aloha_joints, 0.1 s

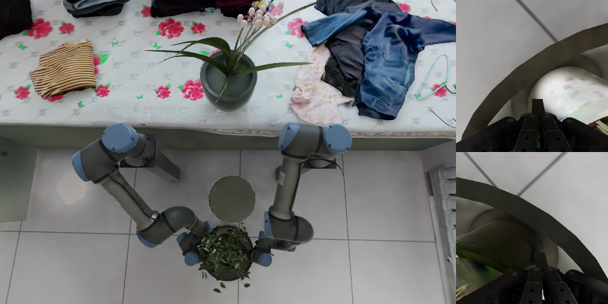R joints 82 -212 -42 -14 72 211, -545 -123 -675, 0 31 -95, -65 -72 -24, 0. L joints -235 -215 -37 -8 104 -184, -543 116 -675, 0 -30 -95, 64 -73 23, 1. Camera -276 8 1126, 24 -1 -97, 0 -100 1
[-4.095, -3.748, -0.645, -0.138, 1.819, -3.210, 0.01, 1.432, -3.695, -0.737, -0.237, 1.258, 3.683, 0.00]

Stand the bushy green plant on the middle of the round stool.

[-4.092, -3.749, -0.635, -0.142, 1.818, -3.206, 0.00, 1.431, -3.695, -0.737, -0.238, 1.258, 3.681, 0.00]
